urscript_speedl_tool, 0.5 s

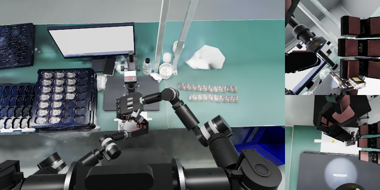R -43 1287 320, -26 54 -80, -48 65 59, 71, tips -30 89 163, -14 164 189, -20 188 165, -17 207 137. L -49 1398 370, -23 74 63, -91 6 -41, 0, tips -14 -101 156, -23 -89 112, -30 -107 89, -29 -126 65. Camera 1466, 1 94 34, 100 -1 0

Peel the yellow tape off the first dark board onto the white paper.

speedl(in_tool([0.021, 0.043, 0.027, 0.00, 0.00, 0.00]), a=5) # right
rq_move(100) # right
set_thumb([0.000, 0.000, 0.000]) # right
set_index([0.000, 0.000, 0.000]) # right
set_middle([0.000, 0.000, 0.000]) # right
set_ring([0.000, 0.000, 0.000]) # right
speedl(in_tool([0.000, 0.000, 0.000, 0.00, 0.00, 0.00]), a=5) # left
rq_move(255) # left
set_thumb([0.000, 0.000, 0.000]) # left
set_index([0.000, 0.000, 0.000]) # left
set_middle([0.000, 0.000, 0.000]) # left
set_ring([0.000, 0.000, 0.000]) # left
